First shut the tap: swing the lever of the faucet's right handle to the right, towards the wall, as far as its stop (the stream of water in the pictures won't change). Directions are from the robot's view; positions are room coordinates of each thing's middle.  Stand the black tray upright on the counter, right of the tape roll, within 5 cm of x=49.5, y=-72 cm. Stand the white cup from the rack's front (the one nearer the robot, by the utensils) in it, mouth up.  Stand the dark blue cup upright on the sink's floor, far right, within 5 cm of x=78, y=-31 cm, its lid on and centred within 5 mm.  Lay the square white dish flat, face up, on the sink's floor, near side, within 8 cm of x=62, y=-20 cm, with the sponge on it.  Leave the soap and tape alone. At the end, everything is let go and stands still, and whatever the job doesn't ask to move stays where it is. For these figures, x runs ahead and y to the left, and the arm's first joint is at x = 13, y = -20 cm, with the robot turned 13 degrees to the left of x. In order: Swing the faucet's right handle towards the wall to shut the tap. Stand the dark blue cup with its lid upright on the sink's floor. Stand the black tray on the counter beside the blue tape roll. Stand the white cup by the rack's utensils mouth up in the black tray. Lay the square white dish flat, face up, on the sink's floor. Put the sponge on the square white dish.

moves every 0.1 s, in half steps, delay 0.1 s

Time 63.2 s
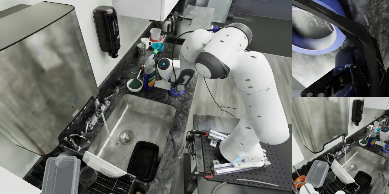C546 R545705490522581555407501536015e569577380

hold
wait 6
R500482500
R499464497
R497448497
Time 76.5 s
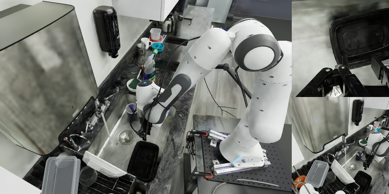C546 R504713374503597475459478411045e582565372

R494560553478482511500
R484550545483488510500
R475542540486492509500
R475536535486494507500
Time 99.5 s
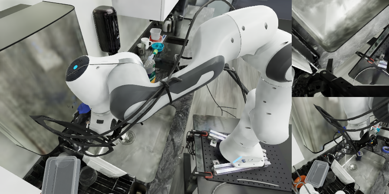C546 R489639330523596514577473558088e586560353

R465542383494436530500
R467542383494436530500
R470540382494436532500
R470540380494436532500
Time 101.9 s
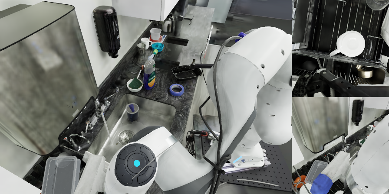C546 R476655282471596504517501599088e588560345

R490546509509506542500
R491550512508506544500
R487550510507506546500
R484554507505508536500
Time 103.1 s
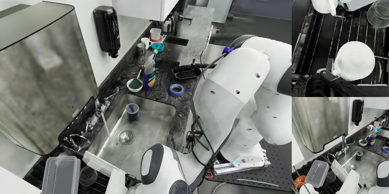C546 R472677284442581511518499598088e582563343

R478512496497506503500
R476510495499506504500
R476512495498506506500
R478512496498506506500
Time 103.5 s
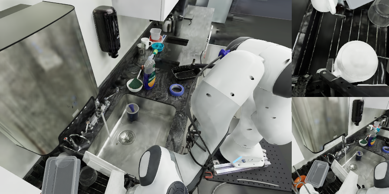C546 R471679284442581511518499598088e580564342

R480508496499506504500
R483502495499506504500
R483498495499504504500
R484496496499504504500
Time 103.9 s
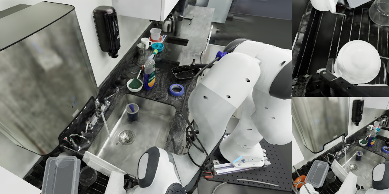C546 R470681284442581511518500598088e579565342

R484496498499504504460
R486496497499504504460
R491498496499504504460
R494500498499502502460
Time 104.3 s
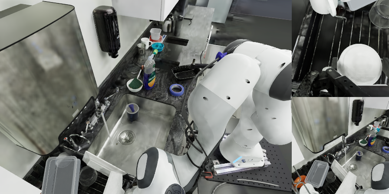C546 R469680283441580512520501598069e579566341

R498500499500500500460
R501502503500500500460
R501502503500500500460
hold
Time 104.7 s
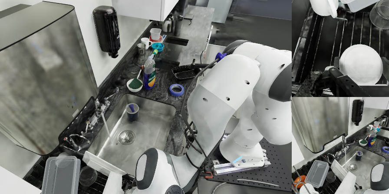C546 R468680283441580512520501598069e578566341

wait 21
R488486508
R473472513
R467432519501498498490
R462390515
R477352510499502493490
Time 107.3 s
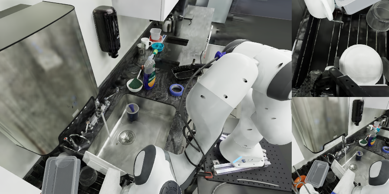C546 R465678287442581512521501598069e580565342

R495330507496510488490
R523348507494520476490
R543374506493526469490
R553406506491530462490
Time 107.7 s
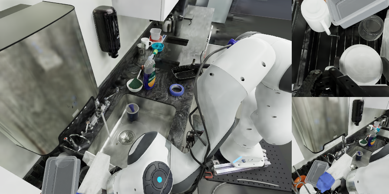C546 R465658289451586513531503595069e586561344

R555428507490532460490
R553442506488532459490
R552448506487532458490
R553454506484532459490
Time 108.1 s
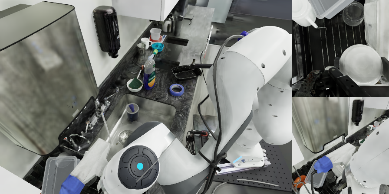C546 R472651293470594516550501587069e589559345

R553456506484532459490
R555464509482532458490
R556468510482534458490
R556478511480536460490
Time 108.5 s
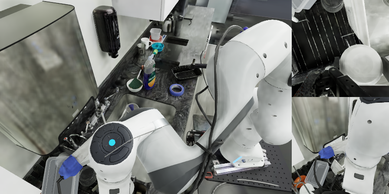C546 R480647298491599514565495575069e589559346

R557484514480536460490
R556492520479536461490
R559494526479538461490
R558500532478538463490
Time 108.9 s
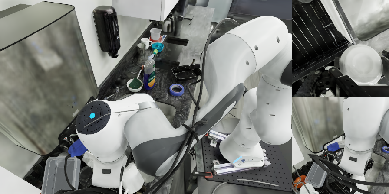C546 R487649305511599506578488561069e587560349

R559506535478540463490
R560514539477540465490
R562522544477540467490
R549512524482526475490
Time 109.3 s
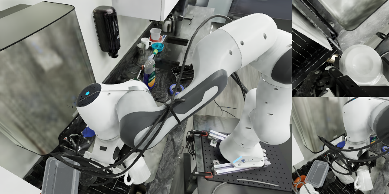C546 R494653315527596492588479543069e587560352

R548514526483526478490
R548514526481528477490
R543508517482524480490
R540516529481526482490
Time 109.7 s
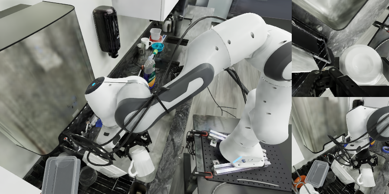C546 R498660323535592482591472530069e586560356

R537520532481528484490
R533520526480526486490
R527528530480526486490
R520534532479528487490
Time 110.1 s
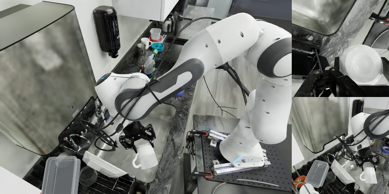C546 R503666331539587471592465518069e586560359

R514536529480528490490
R509542532480528492490
R504544532479528494490
R502546533478528496490
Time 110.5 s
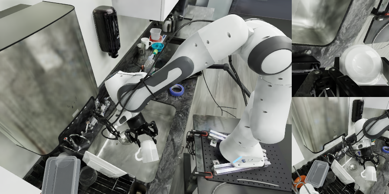C546 R506675340539583459591459504069e584562364

R497550535477528497490
R492552536477528499490
R488554536477528499490
R486534520480518501490
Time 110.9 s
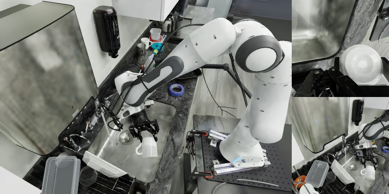C546 R507686350534578448589455491069e581564369

R482536519481518503490
R477538519481518505490
R473546526481522505490
R477536521483518506490
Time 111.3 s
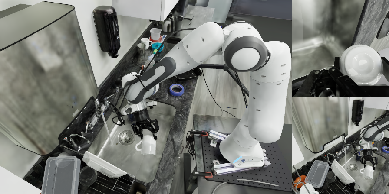C546 R507695356528575440586453482069e577568375

R475542525483518506490
R471544525482520508490
R465550529482522508490
R465538523482518508490
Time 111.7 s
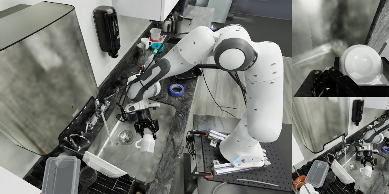C546 R506705363520572434583451473069e574573380

R462542526482516508490
R457546528483518510490
R451556532483520510490
R454544523485516511490
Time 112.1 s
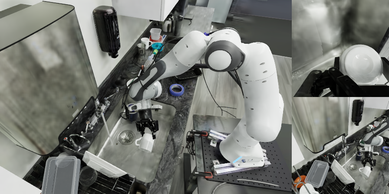C546 R506714369513569429579450465069e571579387

R454548525485516511490
R451552526485516511490
R448558529485518511490
R452546524487514512490
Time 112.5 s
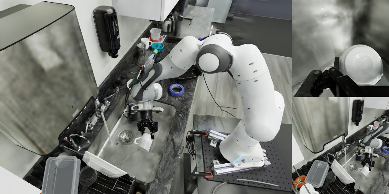C546 R504724375505566425575448459069e568587393

R452552522487512512490
R451552519488512513490
R449550519488510513490
R452536513490508513490
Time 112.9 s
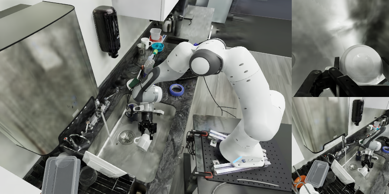C546 R503735379499564423571447454069e565595398

R454530507490506513490
R455522504492504514490
R456516502493502512490
R459510501493500512490
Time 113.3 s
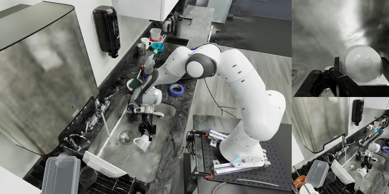C546 R502741381495563422570446453069e564601401

R460504499493500512490
R462502498493500512490
R462502498495500513490
R465506497495498513490
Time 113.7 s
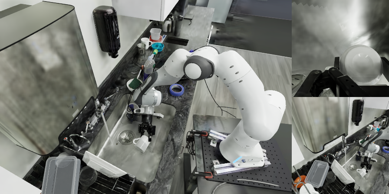C546 R501744382494562422569446452069e563604402

R465510495495498513490
R465508495496498511490
R465504495496498511490
R466498493496498511490
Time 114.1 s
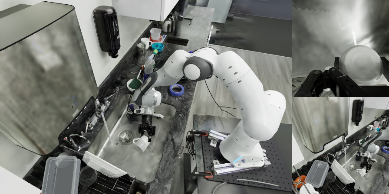C546 R501746382494562422570446452069e563605402

R466496493496498511490
R466494493496498511490
R466492493496498511514
R471492493496498509510
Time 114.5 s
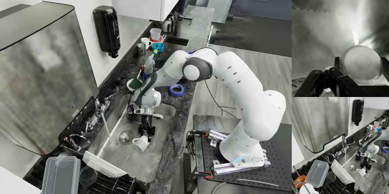C546 R499746383493562422571448452068e562606402

R478490491495498507510
R488490491
R497490492
R501494496
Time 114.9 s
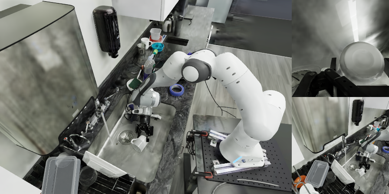C546 R496746382491560421573449454079e562608402

R504496500
R504498500
R504498501
R504498501
R504498501
R504498501
R504498501
R504498501
R504498501
R504498501
R504498501
R504498501
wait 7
R499474513506502496500
R497448525511504494500
R499416540524508488500
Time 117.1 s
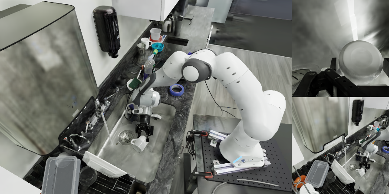C546 R496744383491560421572449453079e563604401

R504392549535512482500
R511390548548514478505
R519396538555512477505
R523412524557510475506
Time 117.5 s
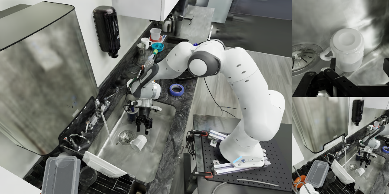C546 R495729391491573432564452440084e566591395

R525426514558508478500
R520442508559506481500
R517452505559506483500
R513464499560502485500
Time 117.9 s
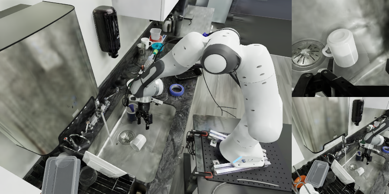C546 R497719392498589454558464427086e571576381

R509470495559500487500
R503480488559498491500
R497486481559494493500
R491496475557492497500
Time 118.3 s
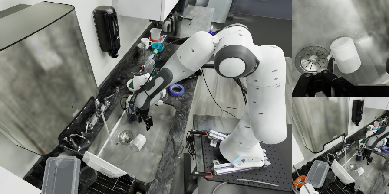C546 R499715390505598480558481420086e573570369

R485504468556488499500
R480514460556486501500
R475520454554482500500
R470530447553480502500
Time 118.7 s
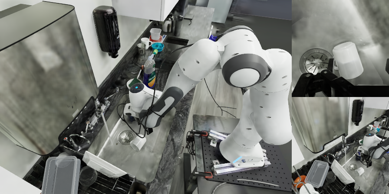C546 R499716384509599508563500423086e573569357

R462542444552476504500
R458554442550474505500
R455560445543474506500
R455554456536478506500
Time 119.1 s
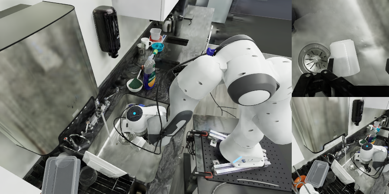C546 R498721374507595531572517433086e570572343

R451548467529480507500
R449538476525482508500
R450532480521484506500
R452528481517486507500
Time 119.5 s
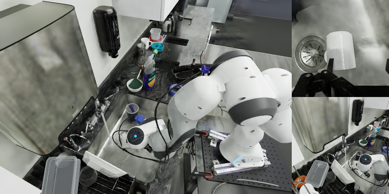C546 R496727369504590542577524441086e567577333

R455526482515488506500
R457524483512490507500
R461522484512490507500
R462520483512490507500
